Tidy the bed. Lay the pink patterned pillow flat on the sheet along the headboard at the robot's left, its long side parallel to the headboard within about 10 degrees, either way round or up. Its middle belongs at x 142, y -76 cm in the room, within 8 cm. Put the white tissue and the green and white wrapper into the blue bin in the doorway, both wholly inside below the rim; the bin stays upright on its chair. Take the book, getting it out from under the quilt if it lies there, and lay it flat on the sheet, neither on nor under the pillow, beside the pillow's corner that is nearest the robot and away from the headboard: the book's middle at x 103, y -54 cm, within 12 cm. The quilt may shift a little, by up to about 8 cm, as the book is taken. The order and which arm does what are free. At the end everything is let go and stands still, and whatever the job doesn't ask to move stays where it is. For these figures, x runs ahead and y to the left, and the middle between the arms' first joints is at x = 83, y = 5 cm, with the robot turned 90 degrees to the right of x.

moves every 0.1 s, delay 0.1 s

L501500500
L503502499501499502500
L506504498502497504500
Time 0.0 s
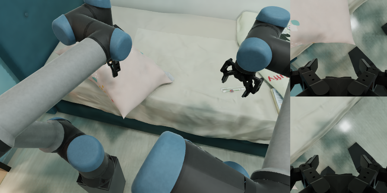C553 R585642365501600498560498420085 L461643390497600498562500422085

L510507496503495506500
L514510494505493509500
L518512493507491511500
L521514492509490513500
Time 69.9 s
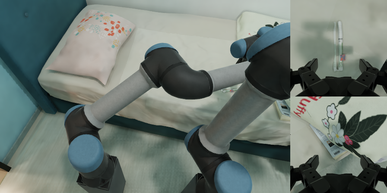C553 R692668382514598515573500432085 L630695427500600500515500401085

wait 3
L503524501
L507566502
L509588502
L507580501
L504560500
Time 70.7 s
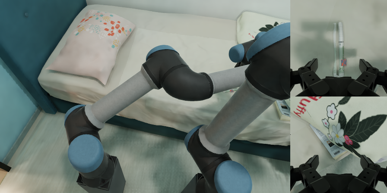C553 R692668382514598515573500432085 L631704427500600501515501401085

L502538499
L501523499
L500515498
L500510498
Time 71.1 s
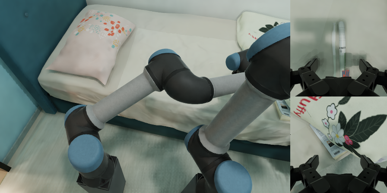C553 R692668382514598515573500432085 L632715428500600501515501401085

L500505498
hold
hold
L500497500
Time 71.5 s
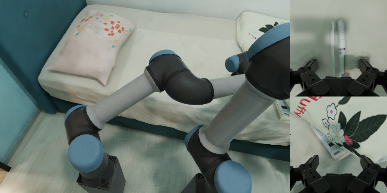C553 R692668382514598515573500432085 L632718427500600500515500401085

L500497500
L500497500
L500497500
L500497500
L500497501
L500497501
L500497501
L500497501
L500498501
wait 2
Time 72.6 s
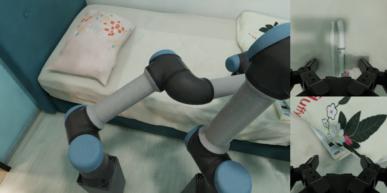C553 R692668382514598515573500432085 L632717427500600500515500401085

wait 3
L500490500
L500478500
L497457500
L493438500
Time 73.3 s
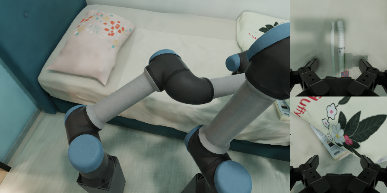C553 R692668382514598515573500432085 L632715427500600500514500401085

L492435500499501500500
L491437500
L493454500
L495470500
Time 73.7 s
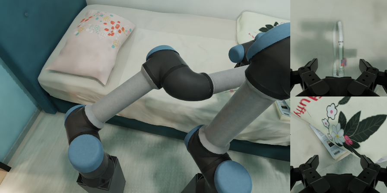C553 R692668382514598515573500432085 L631701427500600500514500401085

L497483500
L498491500
L499496501
hold
